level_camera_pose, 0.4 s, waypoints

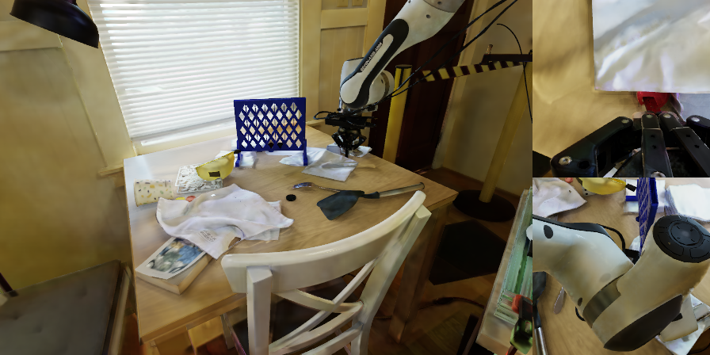R 287 451 973, 0 100 1, -86 0 52, 0. Camera 470, -3 48 88, 100 6 0
R572613493500600501414500552000

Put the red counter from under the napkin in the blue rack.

R578614496501600501414500551000
